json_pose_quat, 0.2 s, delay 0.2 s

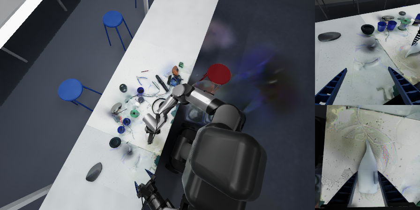R 311 -16 32, -5 19 -98, 97 26 0, 48. L 252 298 137, 79 -25 -56, -30 -95 1, 101. Camera 264 -15 1053, 10 -22 -97, -91 -41 0
{"right": {"position": [0.311, -0.016, 0.032], "rotation": [0.079, -0.604, -0.790, -0.060], "gripper": 0.048}, "left": {"position": [0.252, 0.298, 0.137], "rotation": [0.075, 0.873, -0.133, 0.463], "gripper": 0.101}}

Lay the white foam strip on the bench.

{"right": {"position": [0.312, -0.022, 0.024], "rotation": [0.078, -0.606, -0.789, -0.059], "gripper": 0.045}}
